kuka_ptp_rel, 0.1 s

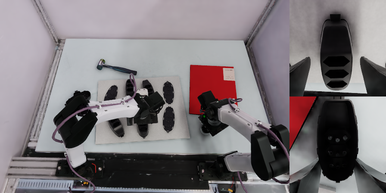R joints 20 77 38 -47 21 78, 195 -271 27, 18 -33 -93, -86 -51 2, 54. L joints -55 104 66 -43 -18 -60, 215 44 38, 35 4 -94, 12 -99 0, 84. Camera -160 21 945, 49 1 -87, 2 -100 0

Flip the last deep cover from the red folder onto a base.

R: PTP_REL {A1 0.24, A2 -0.57, A3 0.38, A4 -1.01, A5 -0.08, A6 0.26}
R: GRIP(12.6)
L: PTP_REL {A1 0.14, A2 -0.01, A3 0.11, A4 0.37, A5 0.12, A6 -0.18}
L: GRIP(87.0)
